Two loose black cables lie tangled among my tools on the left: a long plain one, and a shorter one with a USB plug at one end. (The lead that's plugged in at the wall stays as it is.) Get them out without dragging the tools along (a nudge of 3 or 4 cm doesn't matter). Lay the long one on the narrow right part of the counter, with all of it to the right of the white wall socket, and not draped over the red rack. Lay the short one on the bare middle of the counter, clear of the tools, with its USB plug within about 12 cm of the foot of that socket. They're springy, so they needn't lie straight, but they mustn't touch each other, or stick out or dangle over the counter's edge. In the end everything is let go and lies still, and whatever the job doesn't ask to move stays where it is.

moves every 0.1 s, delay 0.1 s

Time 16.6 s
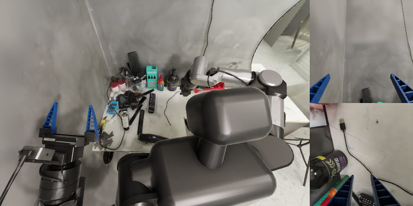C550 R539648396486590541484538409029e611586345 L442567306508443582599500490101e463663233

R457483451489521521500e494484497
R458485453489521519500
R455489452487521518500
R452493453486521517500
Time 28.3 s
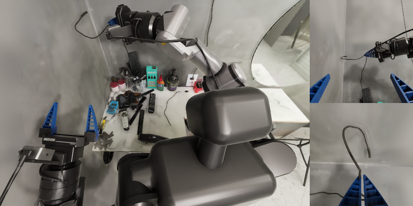C550 R455542389417513554489401507003e564572337 L442567306508443582599500490101e463663233

R505479468502498502497
R509477465502497502497e504497500
R513477465501498502497e504498501
R532483475
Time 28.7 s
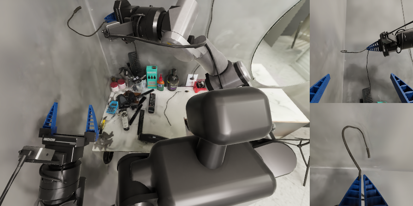C550 R458534375415510552491401505003e569571338 L442567306508443582599500490101e463663233

R552489487501501501497
R567492502501504501497
R567497504500504501497e545510515
R569499505500505501497e546510512
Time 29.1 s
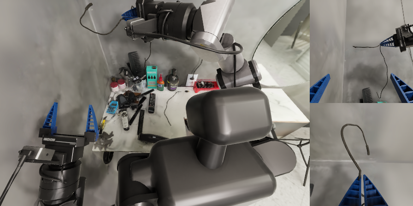C550 R481531372417509555492400504003e583572342 L442567306508443582599500490101e463663233

R569501505500505500497
R569503505500507500497
R569505505500508500497
R568507503500508500497e562501488
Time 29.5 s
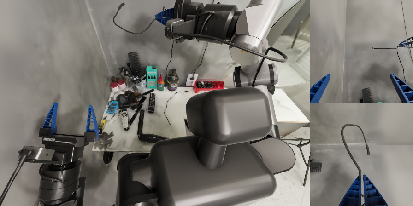C550 R508533372422510562492400506003e603575343 L442567306508443582599500490101e462663233

R569509504499509500497e566500481
R570511505500511499497
R569513504499511499497
R568513503499511500497
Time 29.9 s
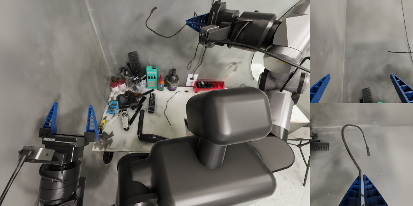C550 R536537373431511571492401508003e626577334 L442567306508443582599500490101e462663233

R568513504499512500497e559508457
R569514504499512499497e561507444
R571513505499513499497
R569515504499513499497
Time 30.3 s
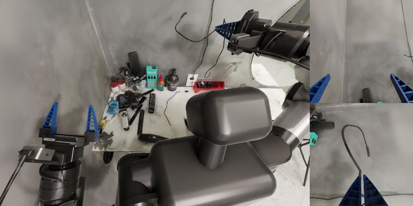C550 R563542373442512581493401510003e645582320 L442567306508443582599500490101e462663233

R569517505498513499497e519530484
R570519505497513499497e509535500
R568517504497512501497
R565515502498512501497
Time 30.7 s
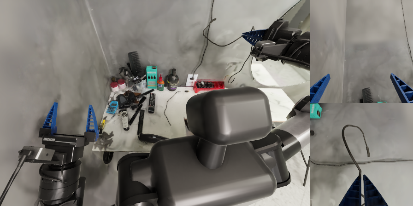C550 R591548373458515589493401513003e653592310 L442567306508443582599500490101e462663233

R567515503498513500497
R568517504497514500497
R569519504497515501497
R568519503497515500497
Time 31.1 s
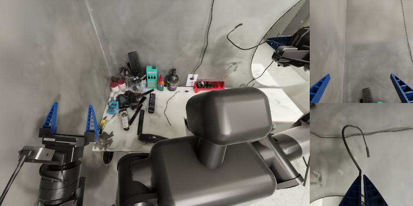C550 R618554374475517595495401516003e658601300 L442567306508443582599500490101e462663233

R568518503497515500497
R568517503497515500497
R567517502497514501497
R566517502497514501497
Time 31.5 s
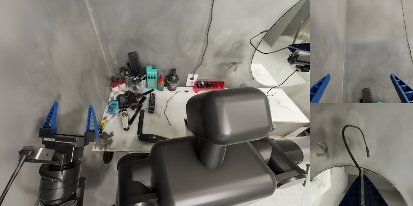C550 R646560374496520598498402520003e660607290 L442567306508443582599500490101e462663233

R566516502497514501497e502507477
R559515501498513500497e502503476
R556515501498512500497
R545513501498510500497
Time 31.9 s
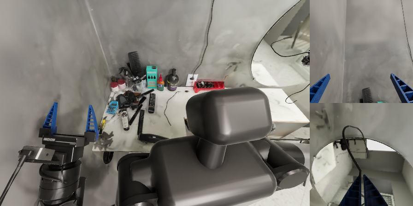C550 R670566374514522596501403522003e660610282 L442567306508443582599500490101e462663233

R537510501498508501497e500496484
R526507502498505501497e501493482
R521507500498505500497
R510504500
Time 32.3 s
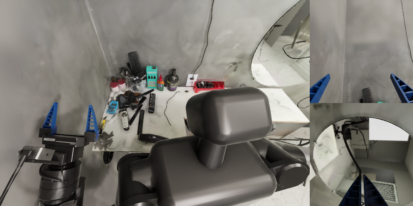C550 R682569374523524594504403524003e660609278 L442567306508443582599500490101e462663233

R503501501
hold
hold
hold
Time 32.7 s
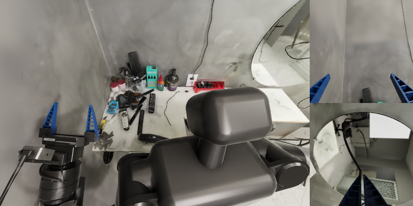C550 R683569374524524594504403524003e660609277 L442567306508443582599500490101e462663233

hold
hold
hold
hold
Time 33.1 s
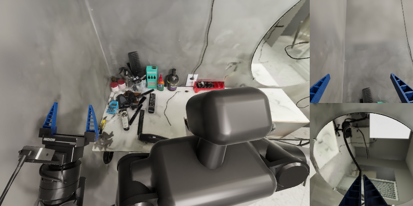C550 R683569374523525594504403524003e660609277 L442567306508443582599500490101e462663233

hold
R497508507499498500497
R494516515498496500497
R493524520496495501497
R492525522496494501497e500496495
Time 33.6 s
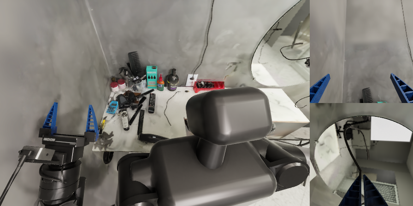C550 R681574379519527594503404527003e660609277 L442567306508443582599500490101e462663233

R491526522496494500497e500495495
R492530521494495500497
R483532518493496501497
R477533515493496501497
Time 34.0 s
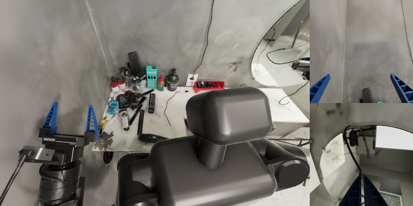C550 R677585388512534593502406534003e660609276 L442567306508443582599500490101e462663233

R468535506493497500497
R463537498493499501497
R460538493492500501497
R460538492492500501497
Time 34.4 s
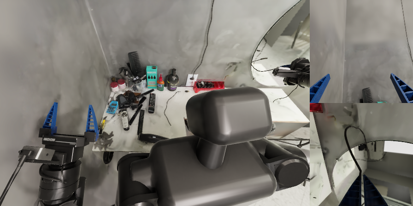C550 R663599389509543590503410543003e660610275 L442567306508443582599500490101e462663233

R461538492492499501497
R462540492492500502497
R465542491492500502497
R466544491491500502497
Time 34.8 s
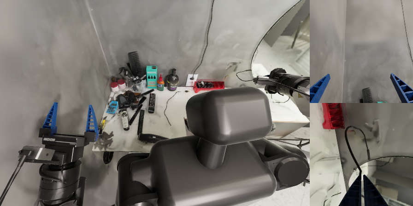C550 R647614386508552585506415552003e660610274 L442567306508443582599500490101e462663233

R469547490491500503497
R470547490492499502497
R472548490492500503497e500493499
R472549489492500503497e501492502
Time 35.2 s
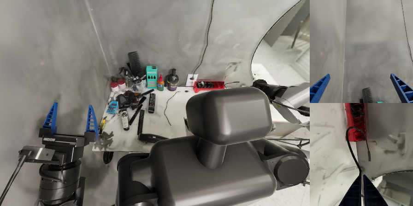C550 R635633383506561579511421561003e660610274 L442567306508443582599500490101e462663233

R476548489492500502497
R478545490492500503497
R482541493494500502497
R485537494495500502497
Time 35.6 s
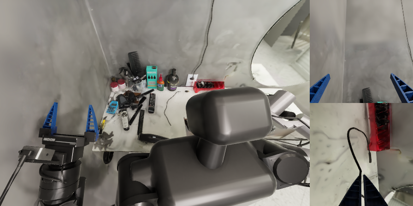C550 R627651380505569573514428568003e660607276 L442567306508443582599500490101e462663233

R488534494495500502497
R491529496496500501497
R492527497
R493527497498500501497
